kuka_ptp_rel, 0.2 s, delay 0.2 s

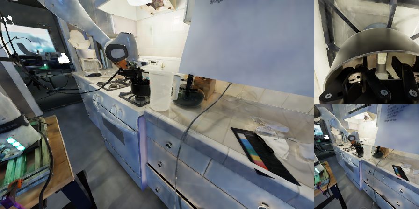R joints -4 16 -9 -118 15 148 -34, 631 -127 55, 24 4 -97, -19 98 -1, 53. Camera 203 -699 312, 64 60 -48, 69 -72 2

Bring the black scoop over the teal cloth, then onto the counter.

PTP_REL {A1 0.06, A2 0.01, A3 -0.05, A4 -0.09, A5 0.06, A6 0.09, A7 -0.02}
GRIP(48.8)
